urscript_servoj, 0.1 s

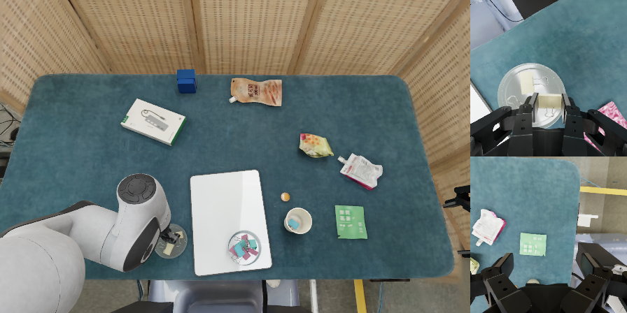R joints -27 -31 -10 -146 -6 115 7, 299 -485 302, 0 0 -100, -100 -8 0, 85. L joints -8 -1 -8 -166 2 155 147, 290 171 36, -16 6 -98, 48 88 -2, 29. Camera 218 -25 869, 36 -1 -93, 3 -100 2
servoj([-0.4795, -0.5368, -0.1755, -2.5448, -0.0961, 2.0093, 0.1180]) # right
rq_move(0) # right
servoj([-0.1310, -0.0144, -0.1418, -2.8893, 0.0286, 2.7000, 2.5583]) # left
rq_move(169) # left

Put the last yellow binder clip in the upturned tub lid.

rq_move(130) # left
